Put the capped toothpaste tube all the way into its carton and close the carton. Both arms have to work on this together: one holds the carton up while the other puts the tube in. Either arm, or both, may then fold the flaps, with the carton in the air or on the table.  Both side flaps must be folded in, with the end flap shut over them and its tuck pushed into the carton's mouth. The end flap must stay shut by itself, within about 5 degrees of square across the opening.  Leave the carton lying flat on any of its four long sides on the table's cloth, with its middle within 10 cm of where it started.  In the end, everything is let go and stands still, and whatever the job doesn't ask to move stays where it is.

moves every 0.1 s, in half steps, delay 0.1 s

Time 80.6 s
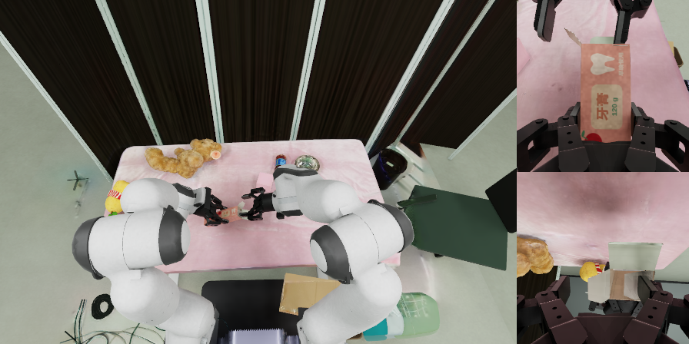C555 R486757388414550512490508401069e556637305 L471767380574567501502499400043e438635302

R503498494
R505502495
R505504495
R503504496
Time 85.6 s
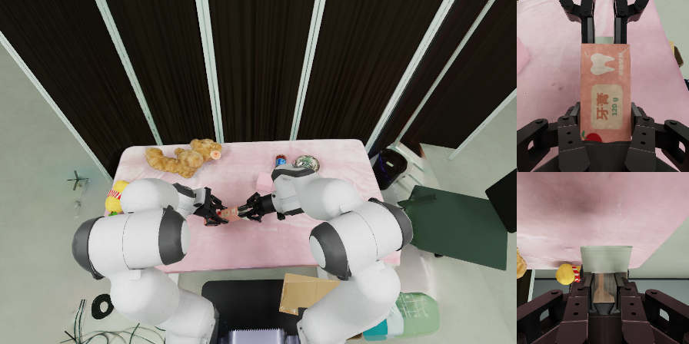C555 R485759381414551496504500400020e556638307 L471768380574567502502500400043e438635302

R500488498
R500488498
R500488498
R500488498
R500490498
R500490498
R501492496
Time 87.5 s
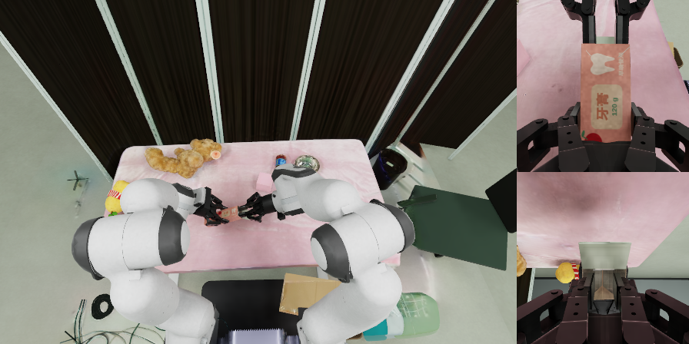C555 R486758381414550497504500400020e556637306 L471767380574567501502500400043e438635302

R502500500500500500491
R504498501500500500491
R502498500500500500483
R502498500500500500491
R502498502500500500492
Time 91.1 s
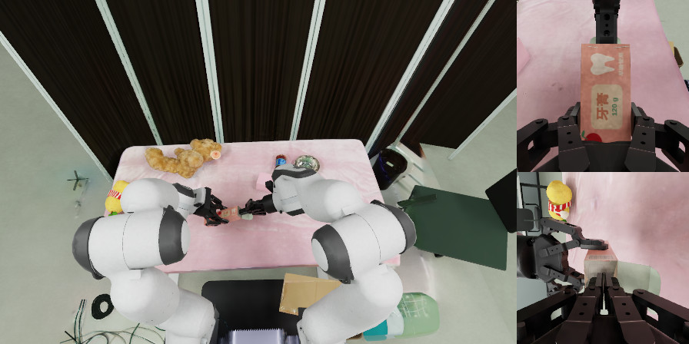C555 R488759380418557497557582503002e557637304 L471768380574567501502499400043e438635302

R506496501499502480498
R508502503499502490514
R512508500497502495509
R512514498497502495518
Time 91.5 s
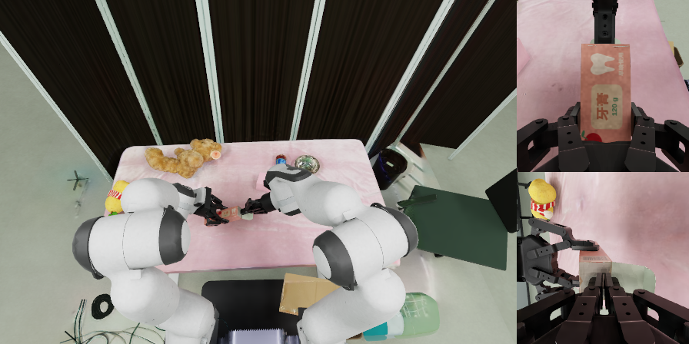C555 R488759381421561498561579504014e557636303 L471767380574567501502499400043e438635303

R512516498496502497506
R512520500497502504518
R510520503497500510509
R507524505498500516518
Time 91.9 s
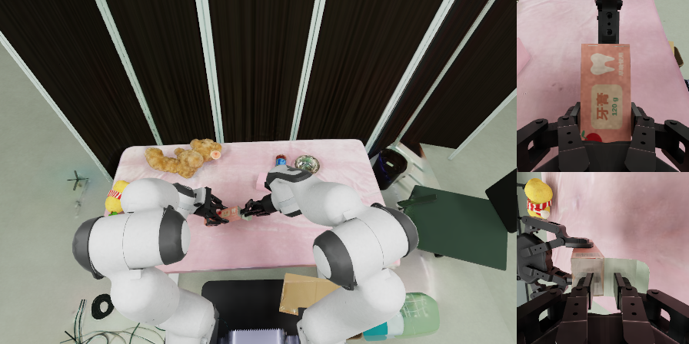C555 R490761380421562498562579504030e557636303 L471767380574567501502499400043e438635303

R503526508497500520510
R498528512497502522520
R496530514497504522511
R496528516498504518510
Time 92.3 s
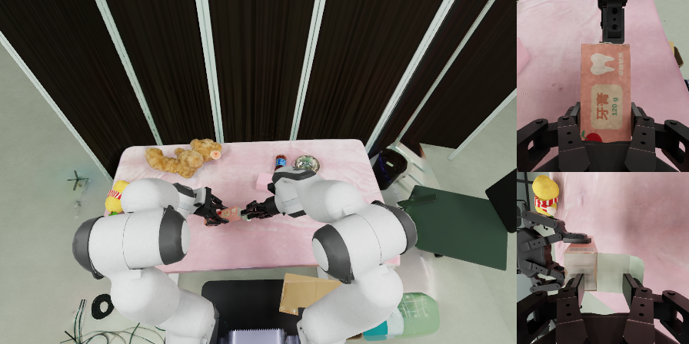C555 R491763378417555497555583504050e557637306 L471768380574567501502499400043e438635303

R494526517498504518510
R489522519497504520510
R487516522500504518509
R489512525500504514510
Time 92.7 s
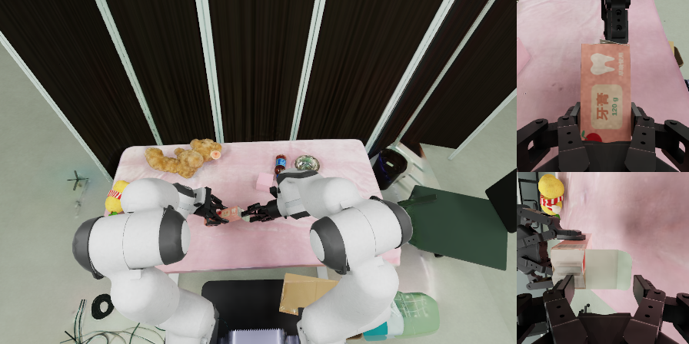C555 R491766377413549496549587503061e557639311 L471768380574567501502499400043e438635303

R490510525499504510510
R490506525499504508509
R490504525499506506500
R490502525499506506500
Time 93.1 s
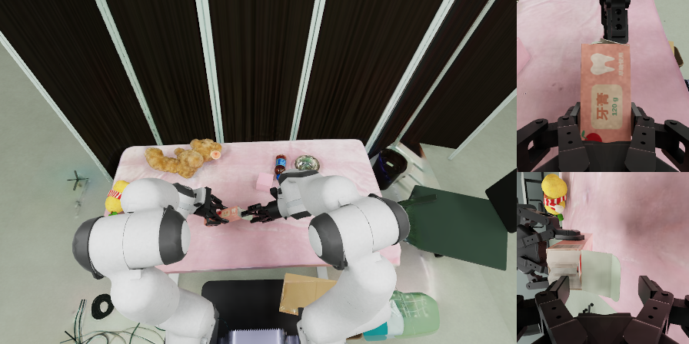C555 R491766378412548496548588503070e556640313 L471768380574567501502499400043e438635303

R491504519499504506500
R494506513
R495508505
R496506501
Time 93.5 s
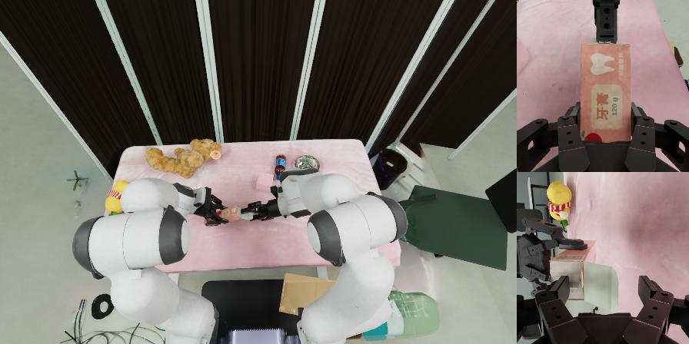C555 R491767381411546498546589502070e556641315 L471768380574567501502499400043e438635303

R496500497
R497496495
R499494496
R501494496
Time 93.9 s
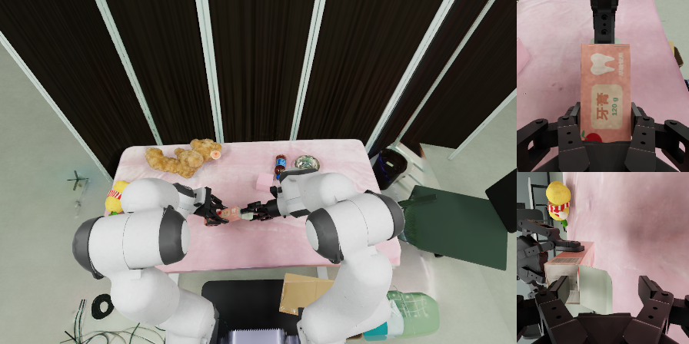C555 R490768381411546497546589502070e556642316 L471767380574567501502499400043e438635303

R502494498
R502494498
R502494498
R502494498
R502494498
R502494498
R503496496
R501498496
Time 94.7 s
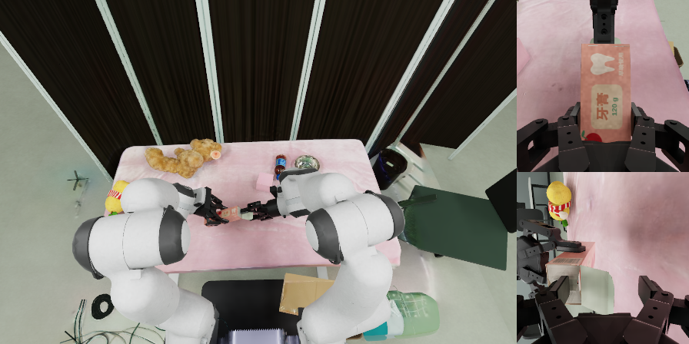C555 R490767381411546497546589502070e556641316 L471767380574567501502499400043e438635303

R503500494
R503500494
R503502494
R501502496
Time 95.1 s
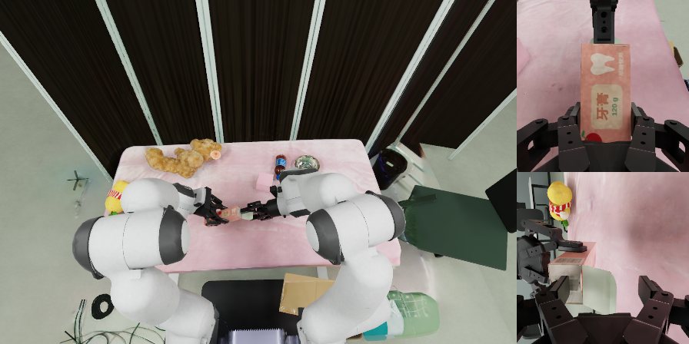C555 R490767381411546497546589502070e556641315 L471767380574567501502499400043e438635303

hold
hold
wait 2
R500492502501500494500
R500484502502500488500
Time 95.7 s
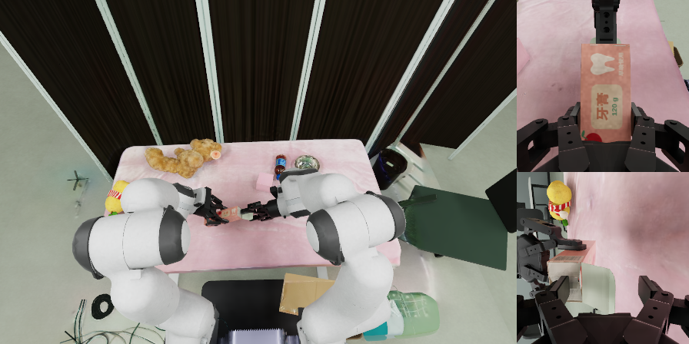C555 R490767381411546498546589502070e556641314 L471768380574567501502499400043e438635303

R498476500500500484489
R495470495500498482489
R497470490500496474479
R500472486501494464489
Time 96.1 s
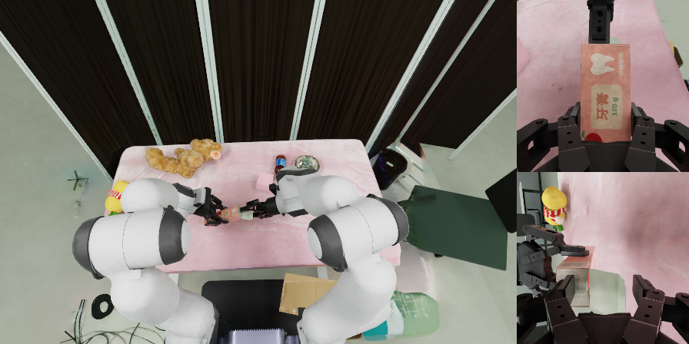C555 R490764382415553500553585501058e556639309 L471768380574567501502499400043e438635303

R502474486500494458484
R500474488500494456494
R498476488500494454488
R497480490502496454493
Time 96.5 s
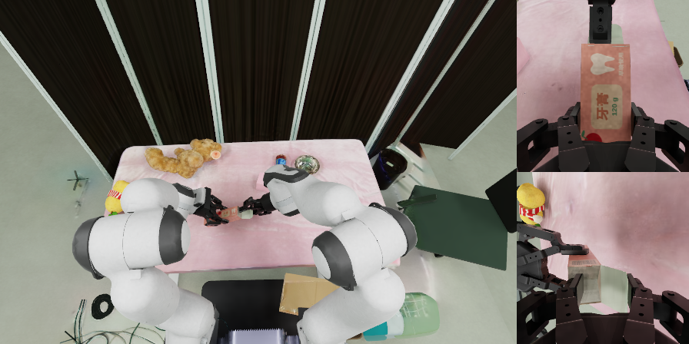C555 R489760382428570500570572501042e556636301 L471768380574567501502499400043e438635303

R497484492502496454488
R497486492502496454494
R497488494500496454488
R495490495500496454494
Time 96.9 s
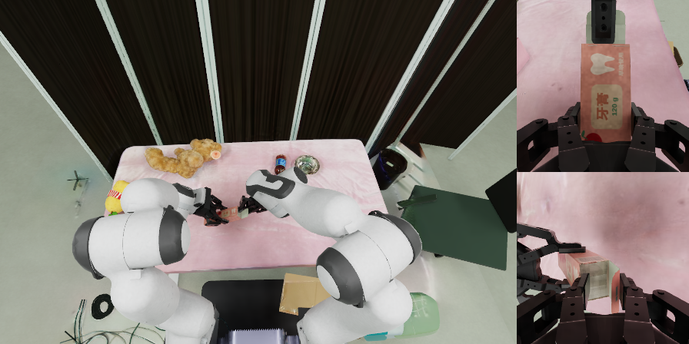C555 R489756380449586500586551501026e557634294 L471768380574567501502499400043e438635303

R494494499500496468488
R495498503503496480494
R499504508501496490494
R505508509501496492500
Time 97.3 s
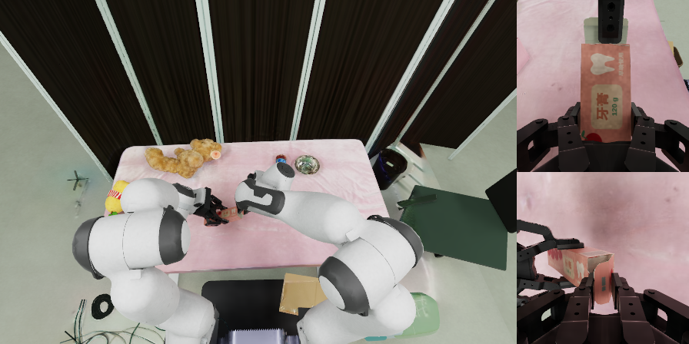C555 R487755379456590500590544501017e557634292 L471768380574567501502499400043e438635303

R505508509501496494500
R505508509501496494500
R503508508501496494500
R503508508
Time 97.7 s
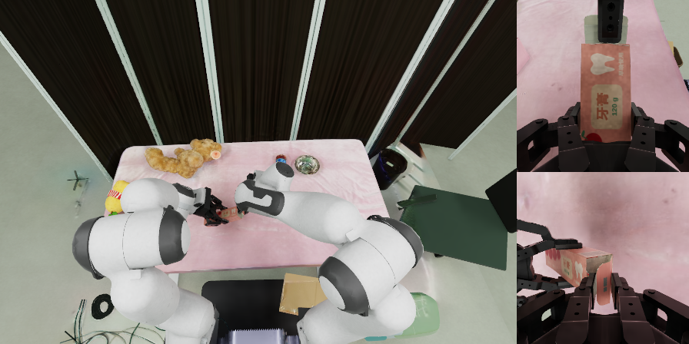C555 R488755379458591500591542503017e557634292 L471768380574567501502499400043e438635303

R501506508
R499506506
R499506506
R497506504
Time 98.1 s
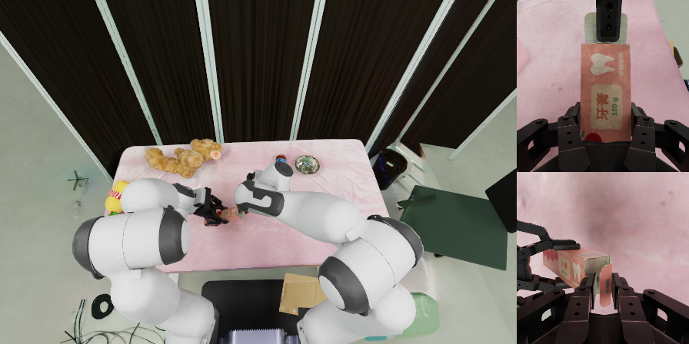C555 R488755380459591501591541503017e556634293 L471768380574567501502499400043e438635303

R498506502
R498504500
hold
hold
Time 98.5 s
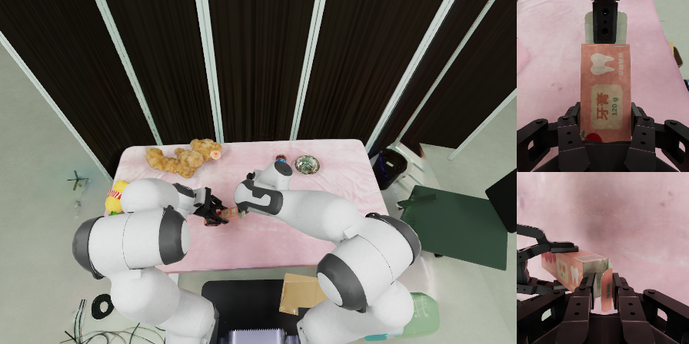C555 R488756381459591500591541503017e556634294 L471768380574567501502499400043e438635303

hold
R500496498
hold
hold
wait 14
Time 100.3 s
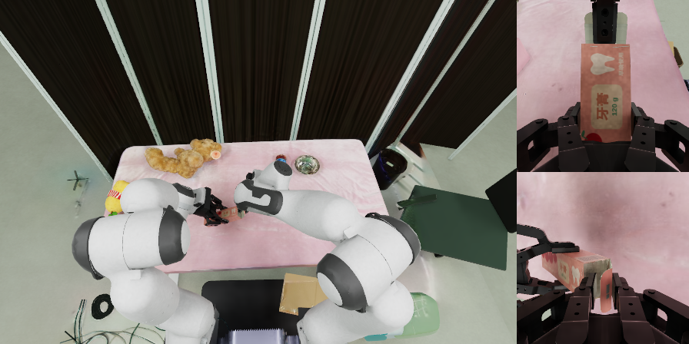C555 R488756381459591500591541503017e556634294 L471767380574567501502500400043e438635302

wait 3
R505492497
R506484497
R506482499499500504500
R504482499499500508500
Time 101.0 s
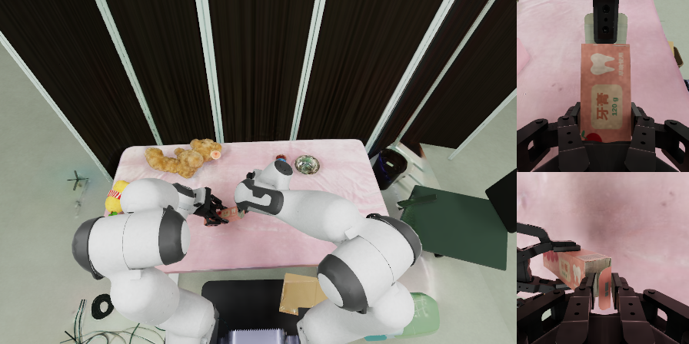C555 R488754380458591500591542503017e557634293 L471767380574567501502500400043e438635302

R502486498500500516500
R498492500499502522500
R496494499498502528505
R496496499498502530505
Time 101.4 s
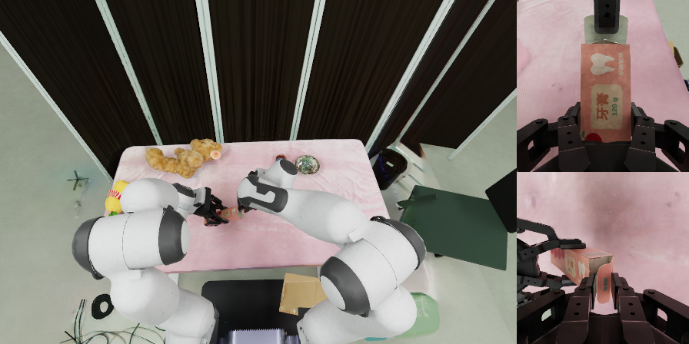C555 R488752380450587499586550505020e558634292 L471767380574567501502500400043e438635302

R490498501498502532508
R484500502498504532500
R484502502499504524500
R481506503498504526500
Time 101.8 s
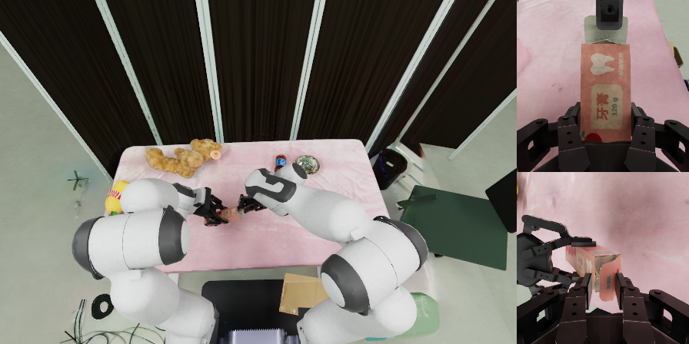C555 R487752380439579498579561505025e558634292 L471767380574567501502500400043e438635302

R477508505498504528500
R481510507497504524500
R488514511498504516508
R492516513497504508508
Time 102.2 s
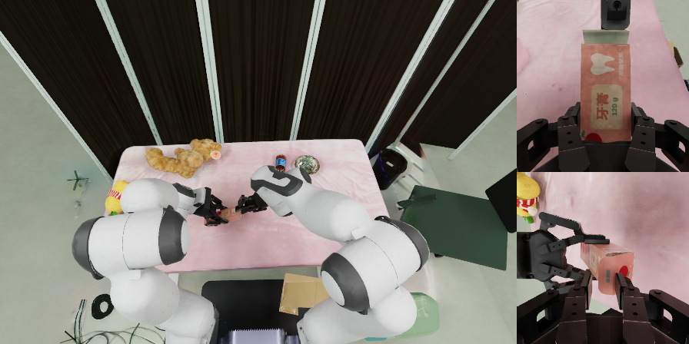C555 R485751379432573498573568505026e558634293 L471767380574567501502500400043e438635302

R492516513497504506507
R492516513497504504500
R492516513497504504500
R494516513
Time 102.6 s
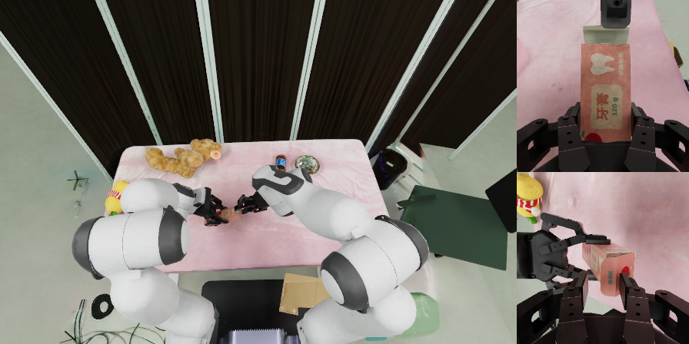C555 R485751379431572498572569504033e558634294 L471767380574567501502500400043e438635302

R494512511
R492506511
R493500507
R494496503
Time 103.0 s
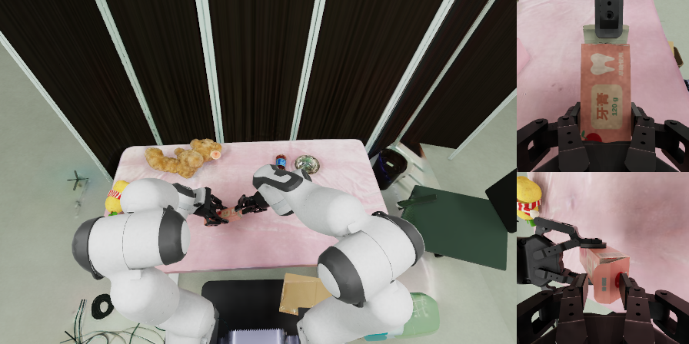C555 R485753380430571498571570502033e557635296 L471767380574567501502500400043e438635302

R496496499
R498496498
R501498496
R501498496
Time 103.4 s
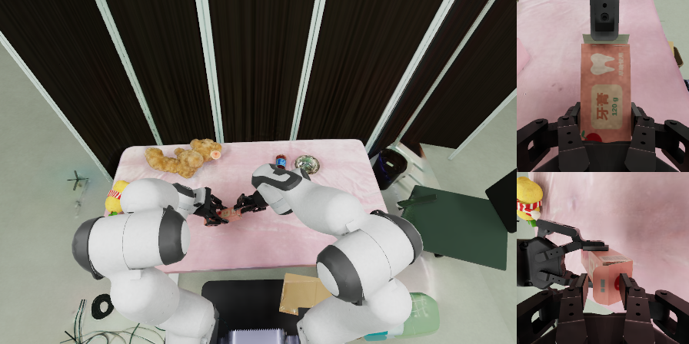C555 R484753381430571498571570503033e557635296 L471767380574567501502500400043e438635302

R503498496
R503498496
R502498498
R502498498
R502498498
R502498498
R502498498
R502498498
R502498498
R502498498
R503498496
R503498496
R503498496
R503498496
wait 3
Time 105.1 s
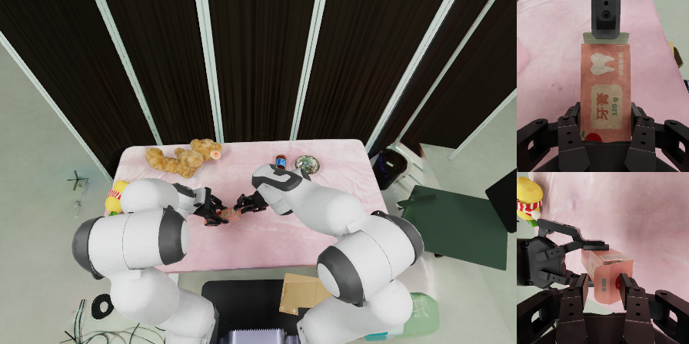C555 R485753380430571499571570503033e557635296 L471767380574567501502499400043e438635302

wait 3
R498502502
hold
R496502501
R494502501
R498504502498500498500
R500506502499500496500
R504508503499500494493
R506510503499498492493
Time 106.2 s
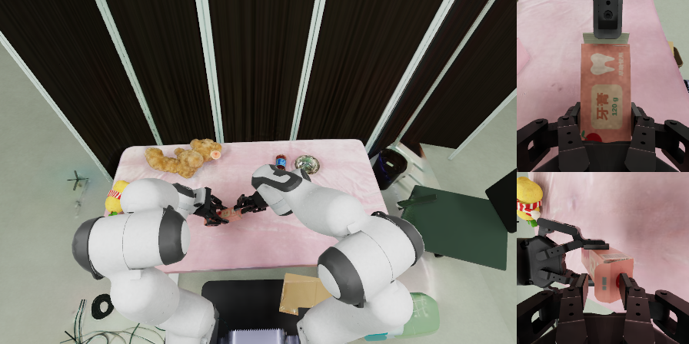C555 R484753380430572499572570502029e557634295 L471767380574567501502499400043e438635302

R512510502500498484488
R518510500499498476494
R516512500499496478492
R510514497500496484500 L504498499
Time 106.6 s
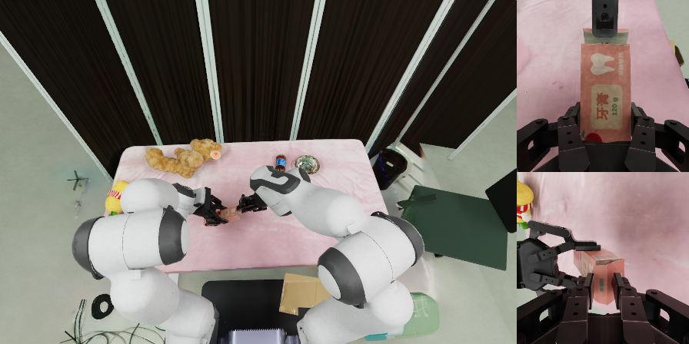C555 R487754381436577500577564502020e557634295 L470768380573568502503500400043e438635302

R505512497500496488500 L504498499
R501508494499496492500 L506498497
R499506494499496494500 L506498497
R499506496499496494500 L506498497
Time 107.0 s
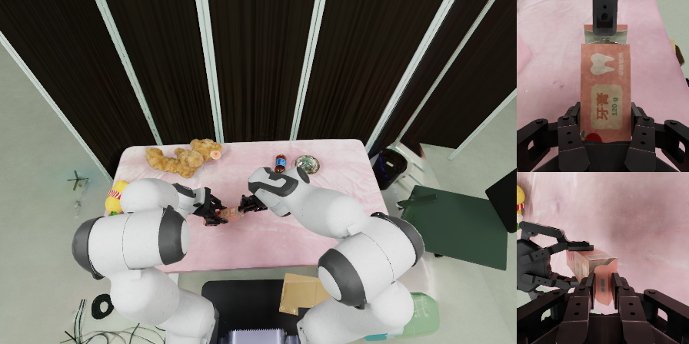C555 R487754381437578500578563502018e557634295 L470768380573568502503500400043e438635302

R499506496499496494500 L506498497
R499508496499496494500 L506498497
R499506496499496496500 L504498499
R498506498
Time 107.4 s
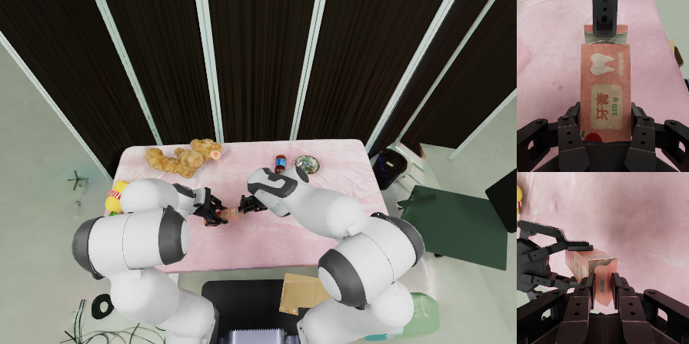C555 R488755380439579499579561503018e557634295 L471768380574567501503499400043e438635302

R498504500
R498504500
hold
R500504502 L497500504
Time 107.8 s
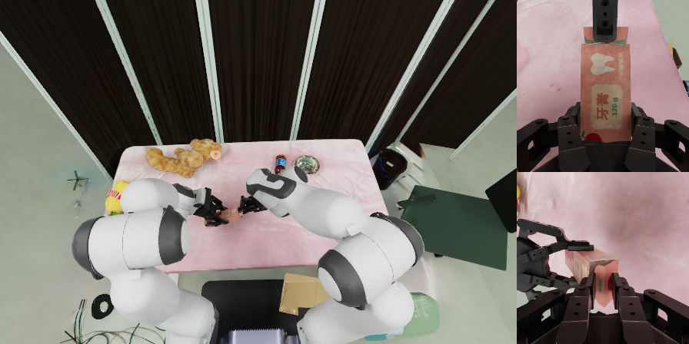C555 R487755380439580499580561503018e557634295 L471767379574567501502499400043e438635302

R501504504 L495500505
R503504505 L495500505
R503504505 L495500505
R499506504498500516500 L495500505
R495506503498500532500 L495500505
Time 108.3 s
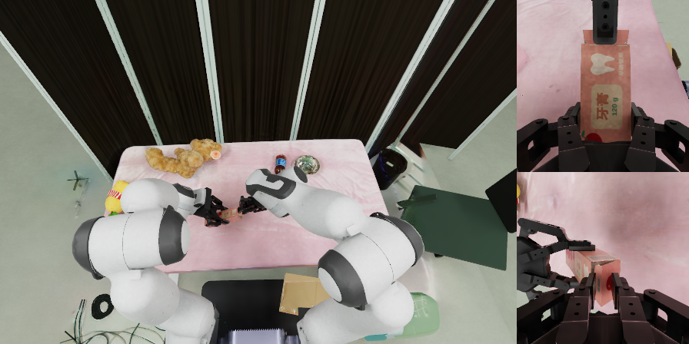C555 R487755380439579499579561503018e557634295 L472767379574567501502499400043e438635302

R493508505498500542500 L495500505
R495508505500500544500 L495500505
R495508507500500542500 L495500505
R493506507502500543500 L497500504
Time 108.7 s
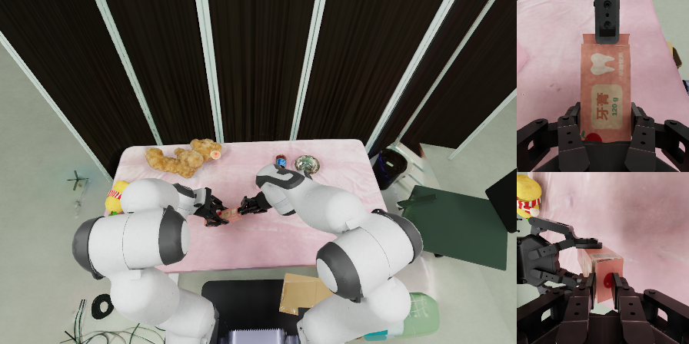C555 R487756379424565496565576501018e557635299 L471768379574567501502499400043e438635302

R493504507504500531500
R493502507503502521500
R491502507504502513500
R491500505505502509500
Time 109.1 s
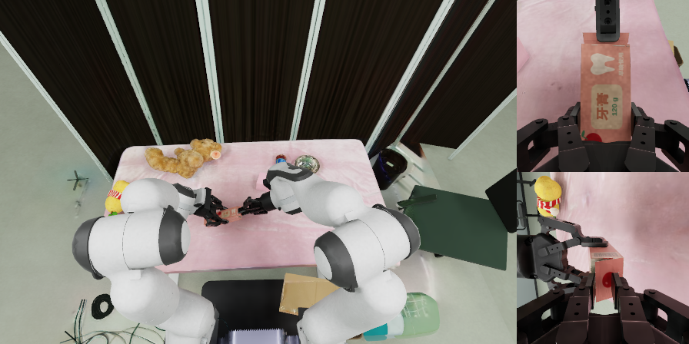C555 R487756380419558495558581501018e557636302 L471768380574568501502499400043e438635302

R491500505505502509500
R491500505505502509500
R494502503503502506500
R496502501 L505498497
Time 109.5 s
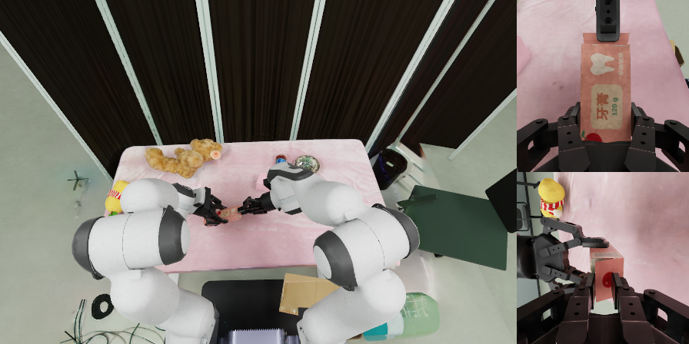C555 R486756380417556497556583502018e557636302 L470768380574568502503500400043e438635302

R496502499 L506500497
L506498497
L507498495
L507498495
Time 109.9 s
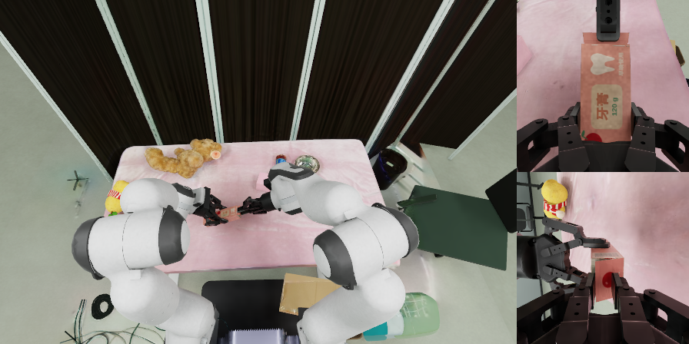C555 R486756380417556497555583502018e557636303 L470768380573568502503500400043e438635302

R494498499 L507498495
R492492499 L507498495
R490488499502500500506 L507498495
R486484500502500500506 L507498495
R484484500502500500512 L506498497
R482486501502500498506
R480486501502500498506
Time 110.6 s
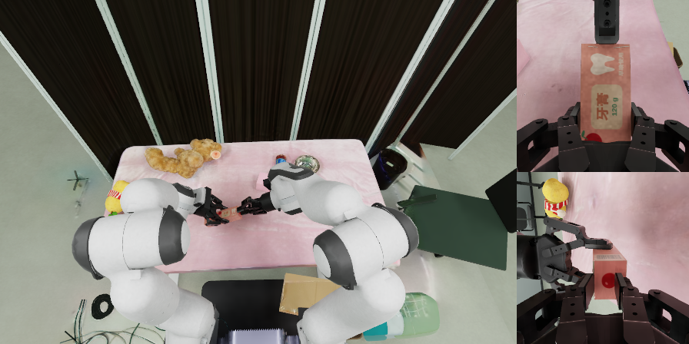C555 R485756380417555497555584502030e557636303 L471767380574567501502499400043e438635302

R478488501 L496502499
R478488501 L496502499
R478488501 L496502499
R478488501 L496502499
R478488501 L496502499
R478488501 L496502499
R478488501 L496502499
R478488501 L496502499
R478488501 L496502499
R502474502 L496504499
R524460503 L496506497499498504490
R550444503 L501520490498492514490
R574428502 L505532480494486525490
R573432500 L501534480494484527490
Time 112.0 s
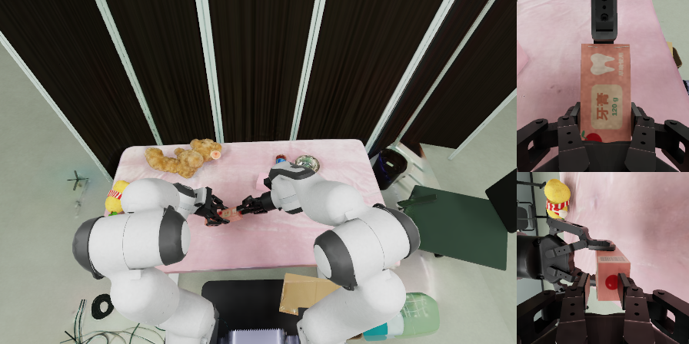C555 R488753381416554497554584503030e558636301 L472768380572569501502499400043e439635302

R583428495 L500536472496480532490
R588428488 L494536469495478534490
R579436483497502495500 L488532472498478532490
R583434481497502495500 L488532470497478534490
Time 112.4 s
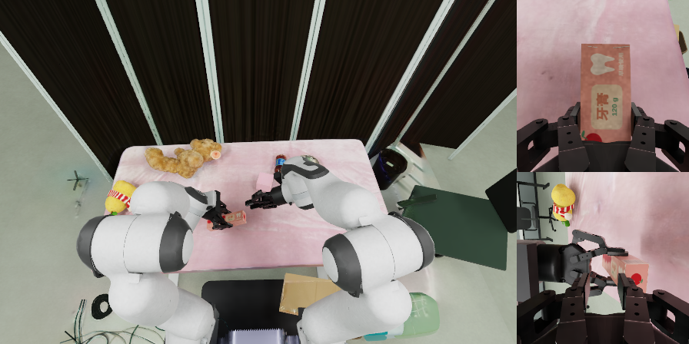C555 R498746383416553497553584504030e562634296 L475774376561579502508496400043e441634300

R588432480497502494500 L488534470497476536490
R579440481497502494500 L485530474498478532490
R559452482499502494500 L488534470497478534490
R537468481499502494500 L486538468497476538490
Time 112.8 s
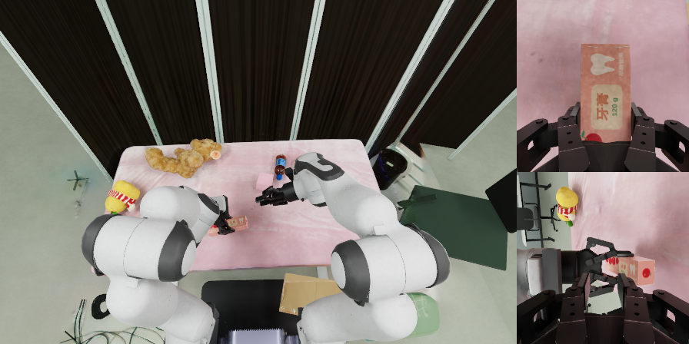C555 R507739384415553498553585503030e565633291 L477779373549587503516495401043e443634299

R521480477497500492500 L484546470497476538490
R517486478497500492500 L484552471497478538490
R517486480497500492500 L478558481498484530490
R515486482497500492500 L473560490499488524490
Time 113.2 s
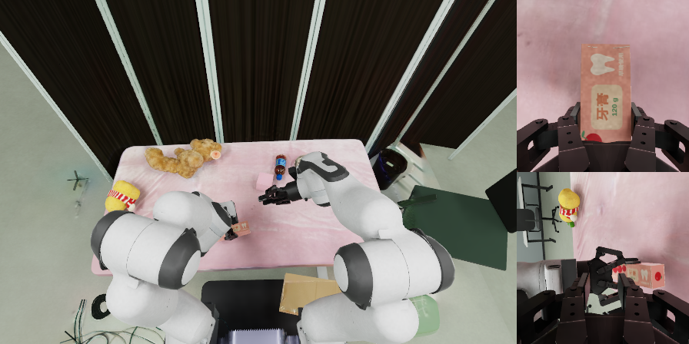C555 R508739383415553498553585503030e566633289 L479783368536593505525496403043e447634299

R514484484497502494500 L470558498500490518490
R512484489 L469546506500492514490
R509488493 L472540512502496512490
R506496499 L475536517505496511490
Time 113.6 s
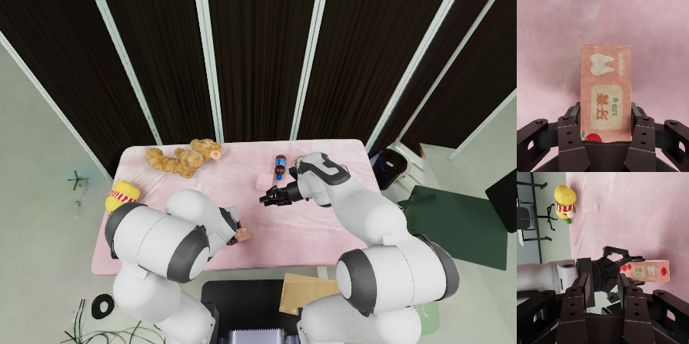C555 R510736380417555497555583502030e567633286 L478789366532594504528495404043e451636304

R504504503 L475534517505496511490
R501508504 L476536515505496511490
R499510506 L474538515503498510490
R499508506 L474536515503498510490
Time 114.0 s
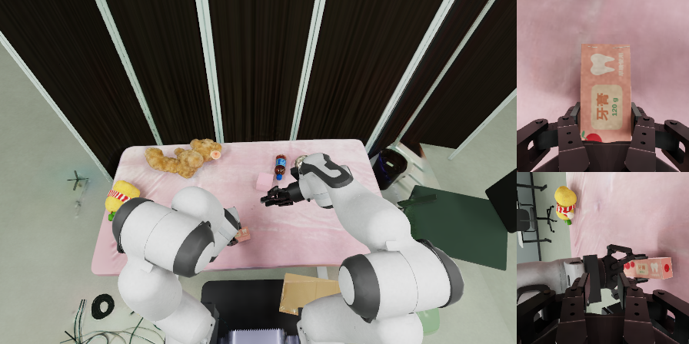C555 R510736380417555498555583502030e567633284 L479791366533594505528495404043e452637307

R497506506 L474532515503498510490
R497506506 L474526515503496510490
R497506506 L472520514505496511490
R497506506 L472516514505496511490
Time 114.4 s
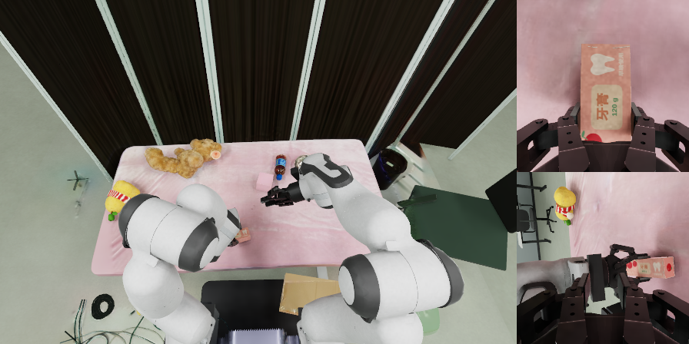C555 R510736380417556498556583502030e567633284 L479793366532594504528495404043e454638309

R497504506 L472514512505496511490
R497504506 L472514512503496510490
R497502506 L477514509503498508490
R497498506 L483512506
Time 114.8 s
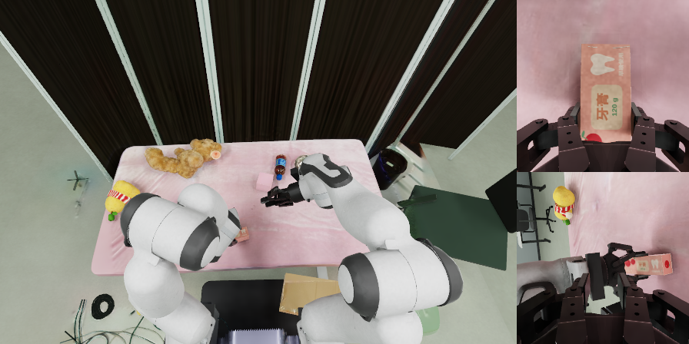C555 R510737380417556497556583501030e567633285 L476794367529596506529498404043e455638310

R497498506 L489508505
R497498504 L495504503
L497498504
hold
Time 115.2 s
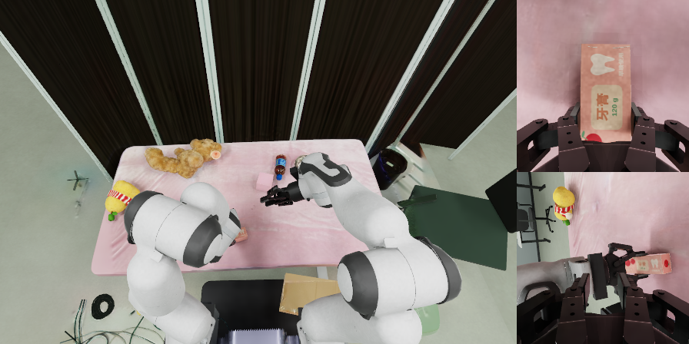C555 R510737381417556497556583502030e567633285 L476795368528596506529498404043e455639312

hold
hold
hold
hold
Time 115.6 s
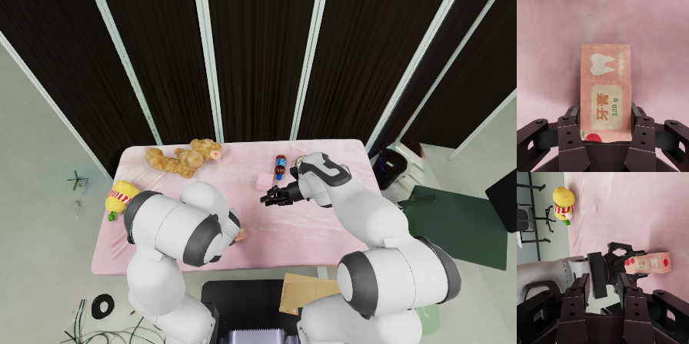C555 R510737381417556497556583502030e567633285 L475795368528596507529498404043e455639312

hold
L502498498500500500523
L500498498500500500523
L500498498500500500523
L500498498500500500515
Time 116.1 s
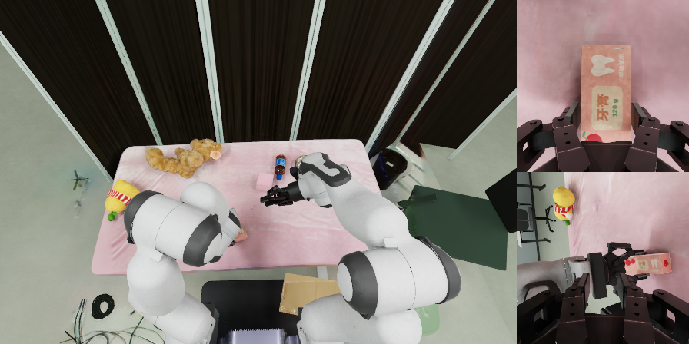C555 R510737381417556497556583502030e567633285 L475795368528596507529498404063e455639312

hold
hold
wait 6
L500468498
L500438498
